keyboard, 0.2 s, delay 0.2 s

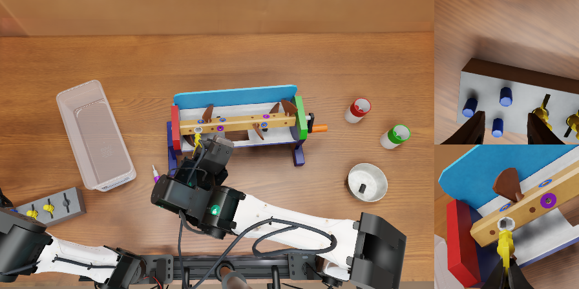R -38 699 234, -8 51 86, 88 45 -18, 3. L -546 811 118, 1 100 0, 85 -1 53, 32. Camera 917, 1 94 33, 100 -1 0

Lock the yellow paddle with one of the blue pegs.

R> w4 k1 x3 L> f6 s1 x1
